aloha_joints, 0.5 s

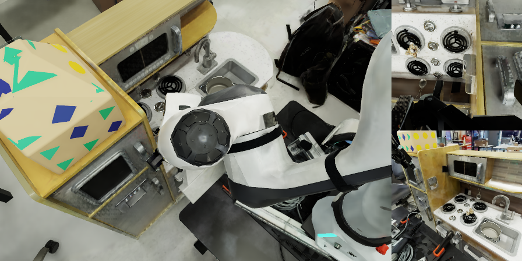R joints 31 -10 2 -150 -41 152 65, 424 233 382, 40 -10 -91, -1 99 -12, 84. Camera 191 364 976, 33 -30 -89, -68 -74 0
[0.541, -0.175, 0.027, -2.624, -0.721, 2.649, 1.141, 0.99]

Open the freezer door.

[0.614, -0.106, -0.003, -2.630, -0.866, 2.806, 1.361, 0.99]
